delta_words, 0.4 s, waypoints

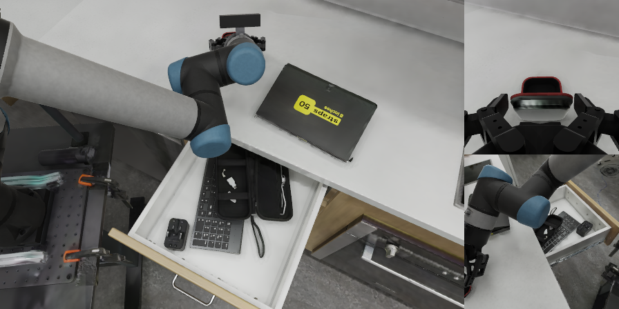R 8 591 654, -7 54 84, 100 1 7, 85. Camera 653, 0 89 45, 100 0 0

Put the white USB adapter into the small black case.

R right 1 up 47 near 40 tipnear 17 tipright 2 open 1
